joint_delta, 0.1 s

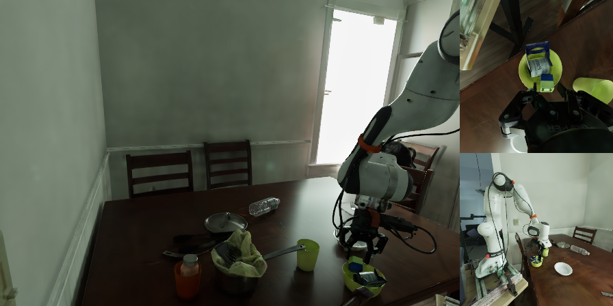R joints -33 9 -7 -152 27 154 -2, 301 -245 71, 2 18 -98, 88 46 11, 54. Camera 195 587 575, 59 -77 -23, -79 -62 4

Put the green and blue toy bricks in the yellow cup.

R500496500498501502499497
